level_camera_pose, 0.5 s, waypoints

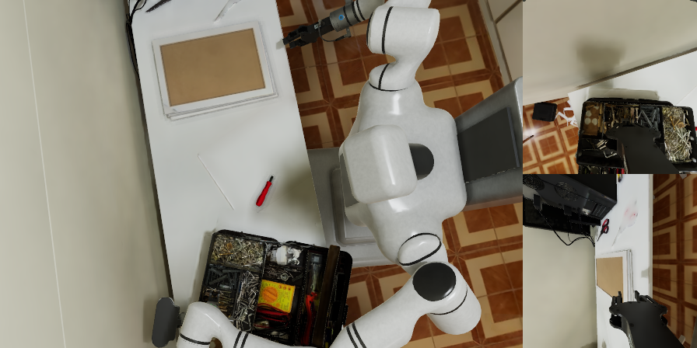R 86 1211 580, -83 53 -18, 52 85 11, 37. L -117 1145 -158, 0 100 0, 12 0 99, 4. Camera 1301, 0 99 15, 100 0 0
R521803395417553482552585511037 L471786210500600500512500599004

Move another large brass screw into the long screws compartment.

L471786211500600500513500599019
